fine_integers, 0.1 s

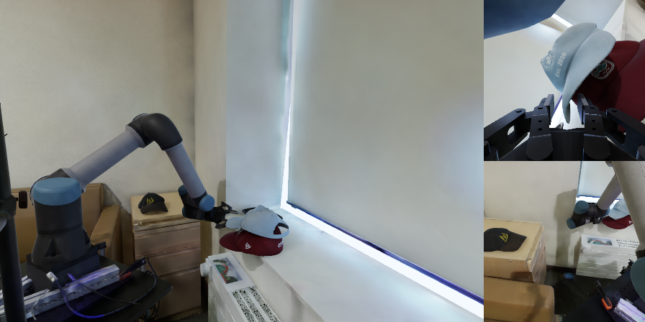R 571 -303 119, -7 -99 10, -52 -5 -85, 30. Camera -388 -829 530, 88 45 -13, 45 -89 2
57052,-30292,11941,4395,-18016,19477,3041

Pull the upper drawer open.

57242,-27482,12143,5093,-18091,19940,3049
